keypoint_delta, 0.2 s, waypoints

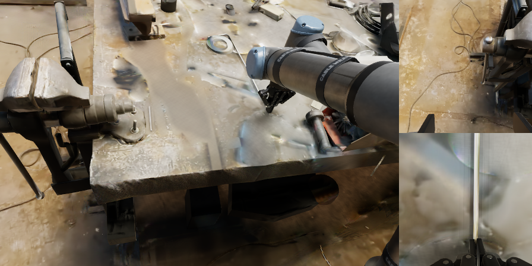R 345 690 632, 1 100 -6, 97 0 26, 5. L -454 337 169, -16 88 45, 95 0 33, 88. Camera 712, 12 80 58, 99 -15 0

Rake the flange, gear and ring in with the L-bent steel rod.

R520500455505500501495500499
